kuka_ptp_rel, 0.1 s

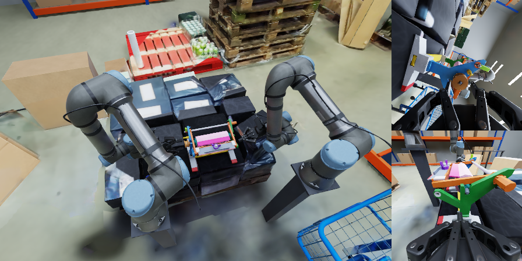R joints -71 -160 -132 49 144 -57, 367 -183 117, 0 87 -50, 100 0 0, 0. L joints -61 -148 -120 -93 31 -294, 386 198 160, -1 -100 1, 40 0 92, 56. Camera -264 245 1146, 59 -12 -79, -22 -98 -1

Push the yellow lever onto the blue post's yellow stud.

L: PTP_REL {A1 0.17, A2 0.00, A3 0.00, A4 0.00, A5 0.18, A6 0.00}
L: GRIP(56.3)
